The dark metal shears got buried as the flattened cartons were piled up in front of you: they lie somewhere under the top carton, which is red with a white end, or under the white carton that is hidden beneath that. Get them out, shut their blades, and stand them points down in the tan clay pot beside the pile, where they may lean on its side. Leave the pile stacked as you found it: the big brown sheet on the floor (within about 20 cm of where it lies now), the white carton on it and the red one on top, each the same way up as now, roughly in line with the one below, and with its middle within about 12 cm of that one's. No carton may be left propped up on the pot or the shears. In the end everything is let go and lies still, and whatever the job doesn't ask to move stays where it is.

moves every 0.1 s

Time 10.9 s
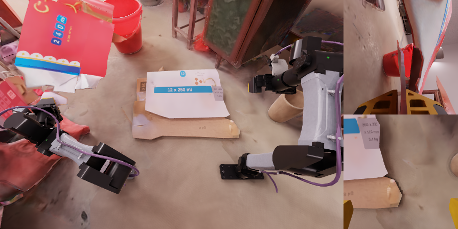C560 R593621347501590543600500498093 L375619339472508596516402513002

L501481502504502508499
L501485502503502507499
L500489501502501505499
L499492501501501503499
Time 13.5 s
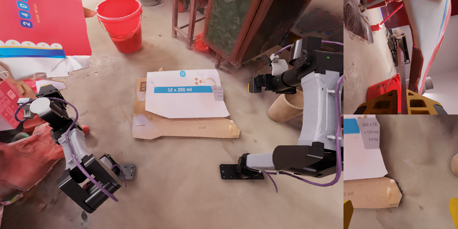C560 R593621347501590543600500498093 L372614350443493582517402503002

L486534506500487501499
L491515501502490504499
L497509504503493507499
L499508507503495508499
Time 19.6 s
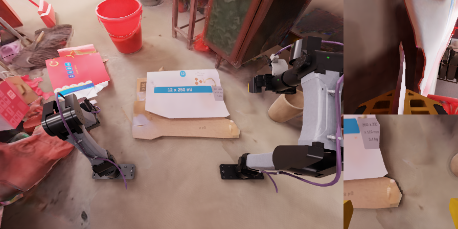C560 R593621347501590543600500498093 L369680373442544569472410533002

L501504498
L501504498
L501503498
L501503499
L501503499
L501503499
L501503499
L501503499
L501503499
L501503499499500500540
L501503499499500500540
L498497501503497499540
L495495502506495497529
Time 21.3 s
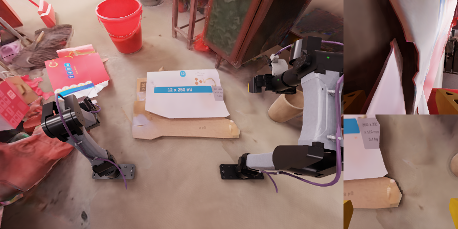C560 R593621347501590543600500498093 L371679374444543570480410539066

L496509496504492492500
L496509496504492492500
L496509496504492492500
L505499485504492492500
L514488474504492492500
L524473473504495493500
L526459479506497494500
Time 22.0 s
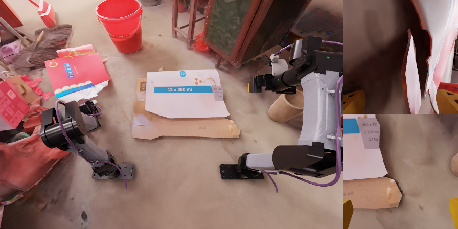C560 R593621347501590543600500498093 L380680365449553568478416549067

L516453508509501497500
L505446532513504499500
L494442547518503501500
L489442544521500502500
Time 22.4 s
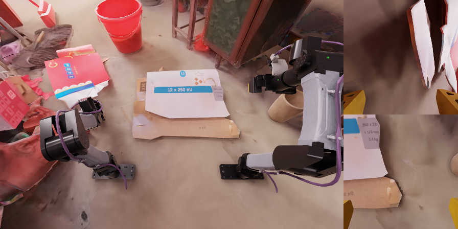C560 R593621347501590543600500498093 L389679366462563567481423562068

L489439549523501502500
L485442543523497502500
L481440541525494503500
L478440535526491504500
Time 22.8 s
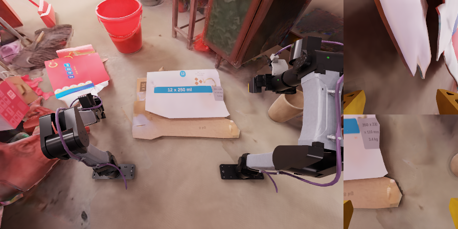C560 R593621347501590543600500498093 L391679369470566568485426566068

L482437545526495503500
L481436546526494503500
L479435545527493504500
L477438537527490504500
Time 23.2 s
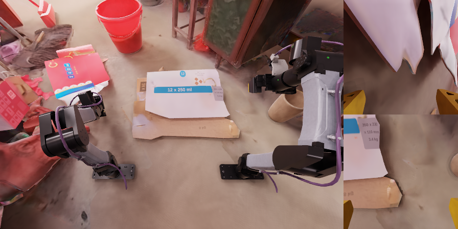C560 R593621347501590543600500498093 L393678372474567569489426567068

L479439540526492503500
L478439540526492503500
L477438540527491503500
L476439537527489503500
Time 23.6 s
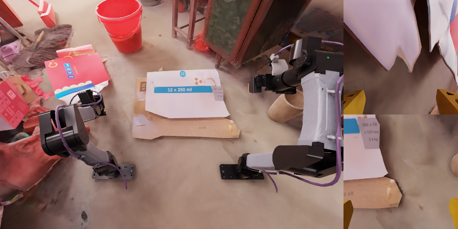C560 R593621347501590543600500498093 L393678373476568570490427568068

L476440535527488503500
L475440535527488503500
L474439535528488504500
L484439546526495503500
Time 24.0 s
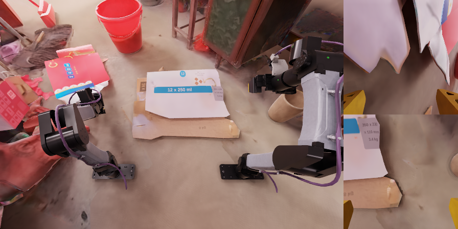C560 R593621347501590543600500498093 L392674376475565572490425565068

L493444553523503502500
L498451550521505502500
L508461549517511501500
L516468547514515501500
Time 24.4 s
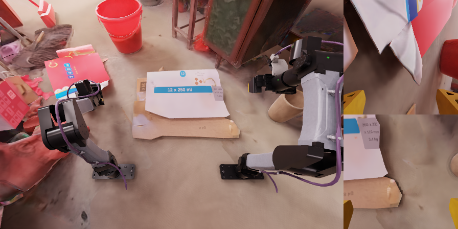C560 R593621347501590543600500498093 L393667387480559578496420560068

L514470543513514500500
L517469544513516501500
L520470545513518500500
L517473540513515500500
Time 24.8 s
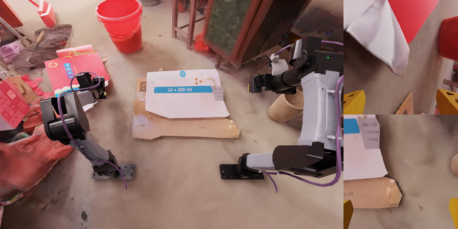C560 R593621347501590543600500498093 L398665397494559581507420559068

L521475541513517500500
L525478541513519500500
L519477536513514500500
L522478537514516500500
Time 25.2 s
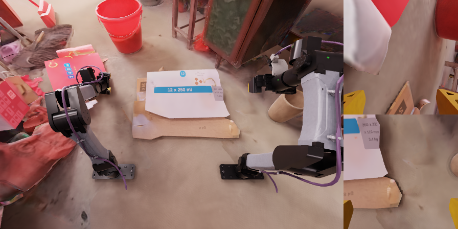C560 R593621347501590543600500498093 L405665405508558581518419556068

L525478539514518499500
L519477536514515499500
L523479535515517499500
L527481534515519499500
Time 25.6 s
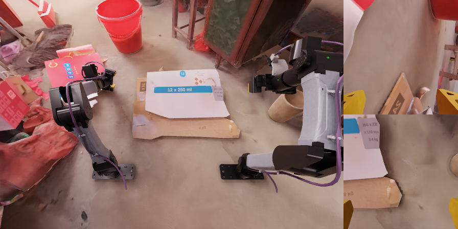C560 R593621347501590543600500498093 L411665412522556580527418550068

L533482538516522498500
L537484538516524498500
L539485535516525498500
L538485534517526498500
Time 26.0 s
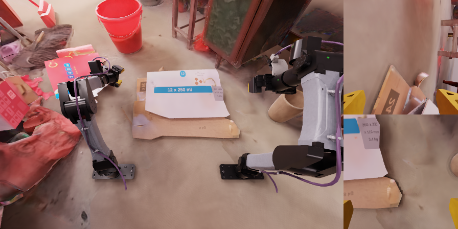C560 R593621347501590543600500498093 L422667420542552575537415538068

L538486529518526497500
L539489525518526496500
L539491521517525495500
L540491520518526495500
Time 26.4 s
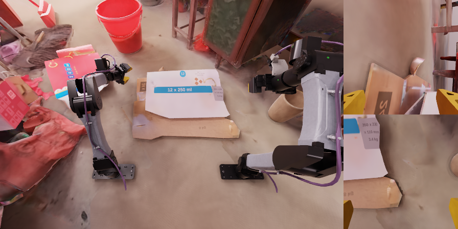C560 R593621347501590543600500498093 L433669426561545566543412520068

L539491517518525495500
L538491514518525494500
L527490510515518495500
L524491507515517494500
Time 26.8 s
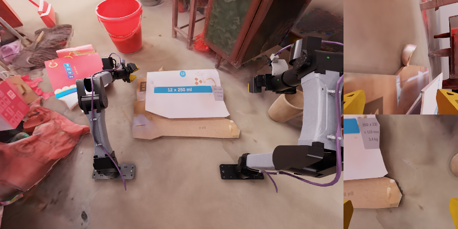C560 R593621347501590543600500498093 L442671429575537555543410503068

L522491505514516494500
L521491507515516494500
L517492506512512495500
L515492504511510495500
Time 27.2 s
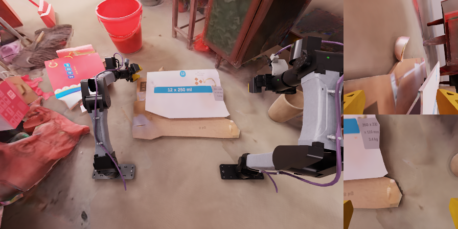C560 R593621347501590543600500498093 L447672429582532547540409491068

L513492504510509495500
L512492505511509495500
L512493506510509495500
L512494505510509495500
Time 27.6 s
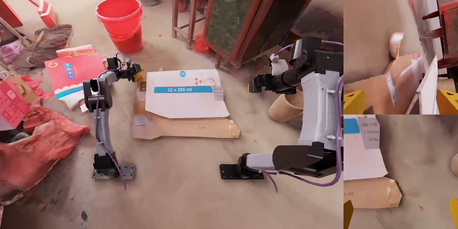C560 R593621347501590543600500498093 L450672429586528542537408485068

L512494504509508495500
L511495503509508495500
L508494504508506496500
L505493504507504496500
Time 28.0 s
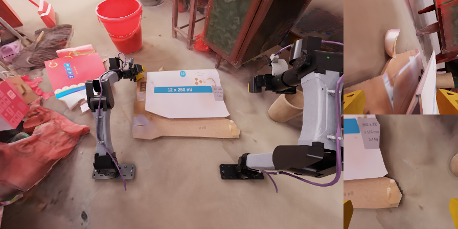C560 R593621347501590543600500498093 L453672429589526538535408480068

L503493504506503497500
L502493504506502497500
L502492505506502497500
L502492505506502497500
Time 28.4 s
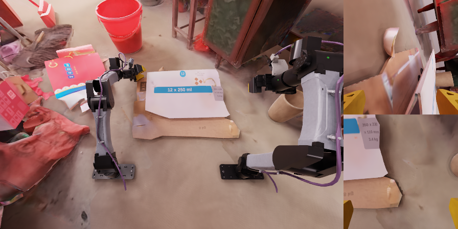C560 R593621347501590543600500498093 L453672429589525537534408480068

L501493506506501497500
L501493506506501498500
L500492507507500499500
L500492506507500500500
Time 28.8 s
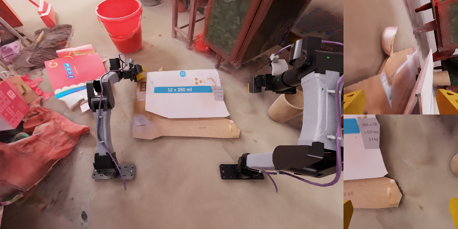C560 R593621347501590543600500498093 L453672429590523536532407480068

L499492506507500500500
L499494504506500500500
L499496503504500500500
L500498502
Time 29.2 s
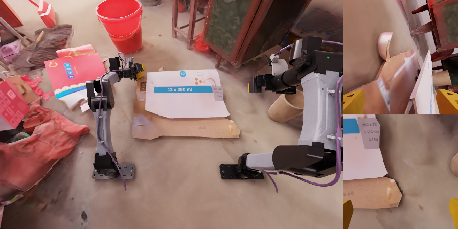C560 R593621347501590543600500498093 L453671430591521537531408475068

hold
hold
hold
L513501494
L524501490
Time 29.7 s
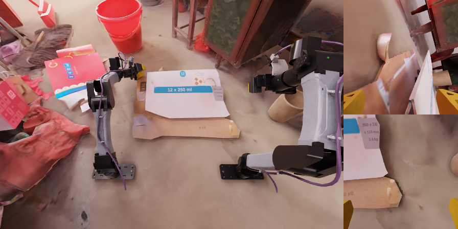C560 R593621347501590543600500498093 L455672430591520537531408474068

L526501488
L526492489
L527492489499498502500
L522493490498497502500
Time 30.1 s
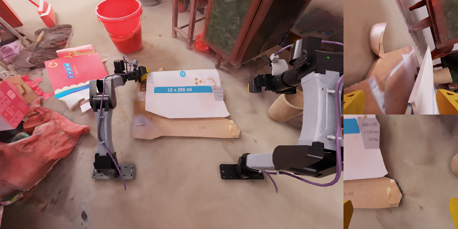C560 R593621347501590543600500498093 L461673427592519535530409472067

L518494490497497502500
L514495491497497502500
L511497491497497502500
L510496492497497502500
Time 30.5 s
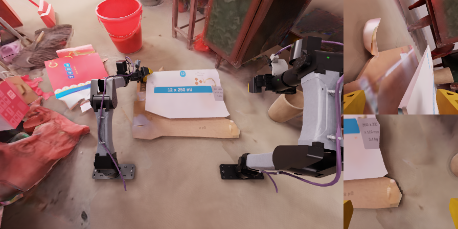C560 R593621347501590543600500498093 L464673425591519536531410470067

L511497490496497501500
L512498489495498501500
L513499488495498501500
L513500488494498501500
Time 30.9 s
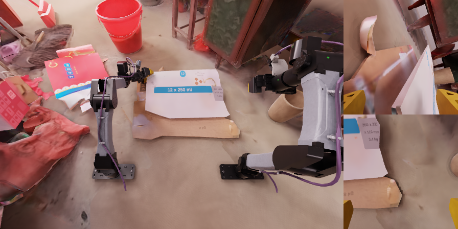C560 R593621347501590543600500498093 L466673424591518537531410469067

L511500489494498501500
L510500491494498501500
L508501492494498501500
L507501492494498501500
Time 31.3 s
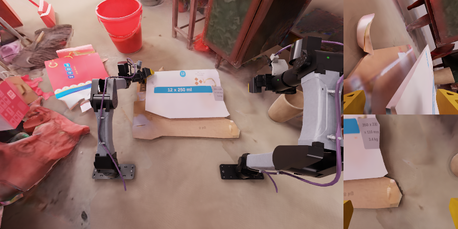C560 R593621347501590543600500498093 L467673424591518537530410469067

L507501492494498502500
L507501492494498502500
L506501493494499501500
L502501496495499501500
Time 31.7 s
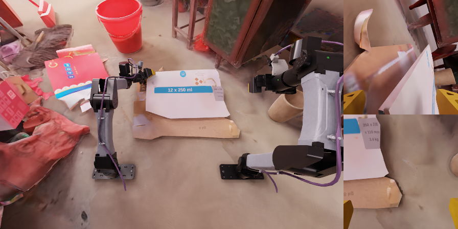C560 R593621347501590543600500498093 L469673422590520538532410471067

L500500497496500500500
L500500497497500500500
L499500497
hold
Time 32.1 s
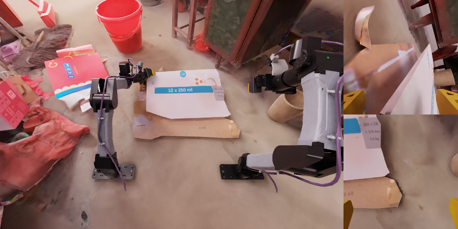C560 R593621347501590543600500498093 L469673422590521538533409474067

hold
hold
L499500500500500500460
L499500500500500500460
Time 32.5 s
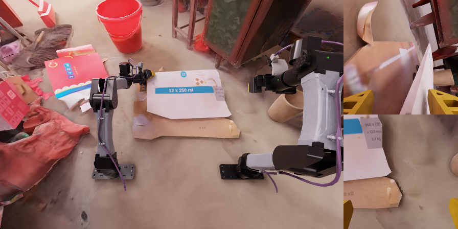C560 R593621347501590543600500498093 L469674421590523537533408477049

L499497502502501500460
L499492504504501500460
L499492505505500499460
L499493504504500500460
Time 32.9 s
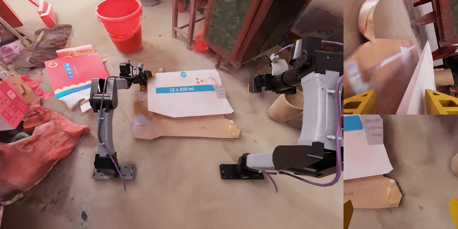C560 R593621347501590543600500498093 L469674421590523537533408478044

L499493504504500500460
L499494504504500500460
L499494504504500500490
L499494504504500500490
L499494504503500500490
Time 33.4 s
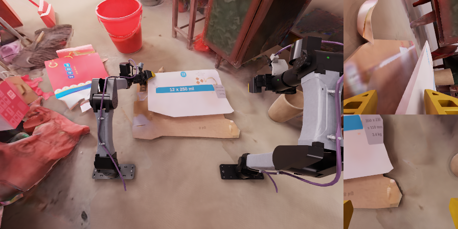C560 R593621347501590543600500498093 L469674421590523537533408477043

L499495503
L499497502
L499499501
hold
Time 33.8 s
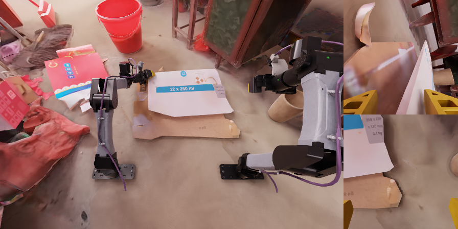C560 R593621347501590543600500498093 L469673421590522537533409475042

L500491501499500496490
L500482500496500493490
L500474500494500490490
L501469498492501489490
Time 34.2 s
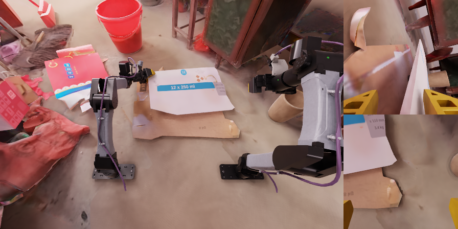C560 R593621347501590543600500498093 L469670422591519538529407477041

L502459497493501489490
L501449497493501489461
L501434496494502489462
L500420496496502489462
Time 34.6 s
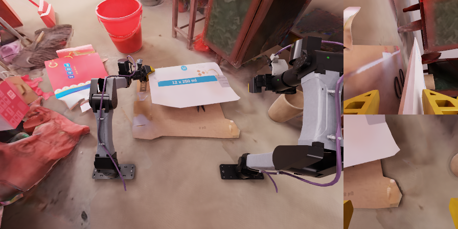C560 R593621347501590543600500498093 L470663422592514537520403487039

L500430497499502491463
L499447497501502494490
L499468496500501496490
L498483496
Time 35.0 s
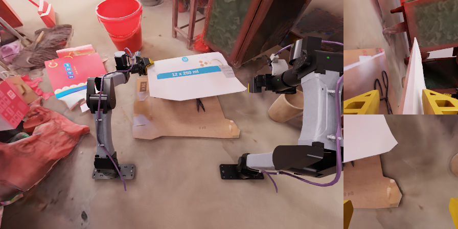C560 R593621347501590543600500498093 L470651423593509536515402486039

L497486497
L498486497
L498486497
L498487497
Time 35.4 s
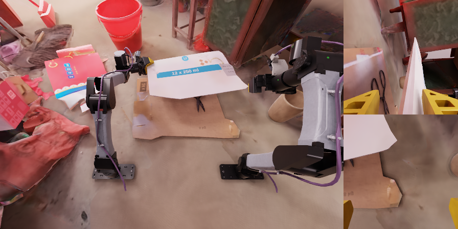C560 R593621347501590543600500498093 L470649422593508535514402487038

L498491498
L498498499
L498506500
L499509500
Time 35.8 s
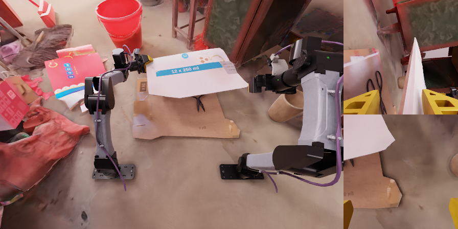C560 R593621347501590543600500498093 L470645422593507535513402485038

L500508500
L500506501
L500505501
L500505501
L500504501
L500504501
L500504501
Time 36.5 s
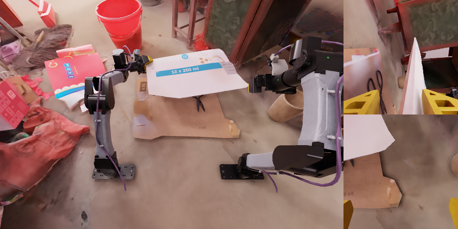C560 R593621347501590543600500498093 L470646422593507535513402486038

R500500500500500500482 L487500495500497501490
R500500500500500500482 L474496489500495501490
R500500500500500500490 L470491488501494501490
L464476488504493501490
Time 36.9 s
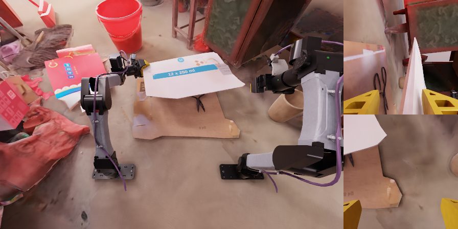C560 R593621347501590543600500498076 L463650419591510540514401493038

L464467486507493501490
L464466482507493501490
L475473486507496501490
L475477487506496501490
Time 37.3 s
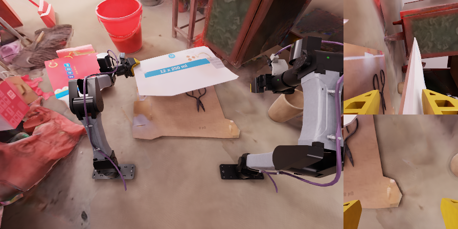C560 R593621347501590543600500498076 L451643415587510548515401493038

L473480485505496501490
L468480480504495501490
L475479484505497501490
L474477483505497501490
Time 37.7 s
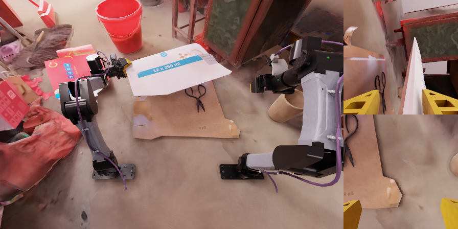C560 R593621347501590543600500498076 L441640411583509554516401493038

L475479480505497501490
L471481475503496501490
L477483481503497501490
R497503511499499500500 L477483480503497501490
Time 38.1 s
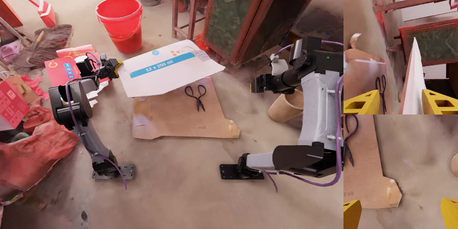C560 R593621347501590543600500498076 L432637406580509560517402492038

R493505523498499501500 L478488475502496500490
R491507533498498501500 L474491469500495500490
R494503528 L479490476501497500490
R493503530501500500500 L479487477503497501490
